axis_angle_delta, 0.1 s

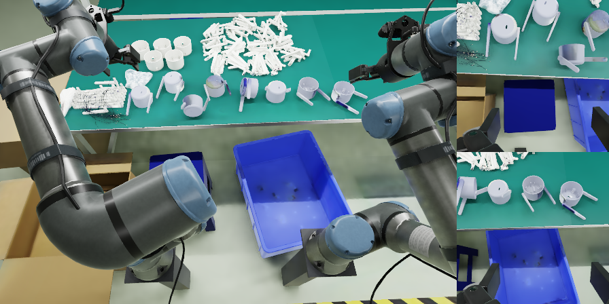R 378 -369 439, 52 0 -85, 0 -100 0, 88. L 482 350 400, 33 -11 -94, 6 -99 14, 87. Camera -192 38 1005, 52 -1 -86, -3 -100 -1

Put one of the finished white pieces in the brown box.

left position: 8.4 -4.5 -3.7; rotation: -0.23 0.92 0.31 6.9
